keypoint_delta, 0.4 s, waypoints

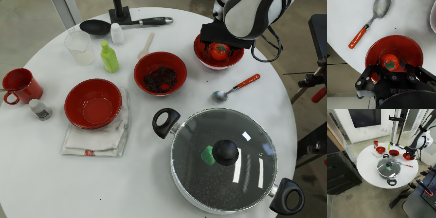R 171 639 540, 0 100 -1, -96 0 28, 70. Camera 667, -2 89 46, 100 2 0

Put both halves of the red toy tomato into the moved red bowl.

R498498501504500500496500502
